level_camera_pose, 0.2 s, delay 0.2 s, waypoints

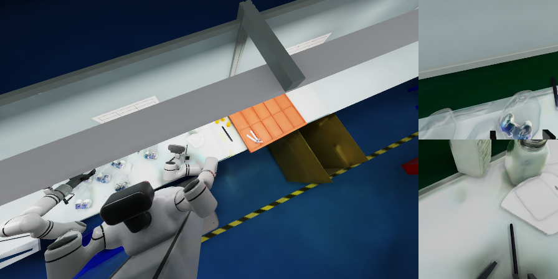R -173 976 139, 5 93 35, 99 -1 -12, 15. L -686 789 15, -10 82 57, 99 1 17, 64. Camera 1020, 0 97 25, 100 0 0
R457744285505593535599499488015 L328697254490582557599501517064

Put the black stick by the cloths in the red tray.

R456744284504593536599500488016
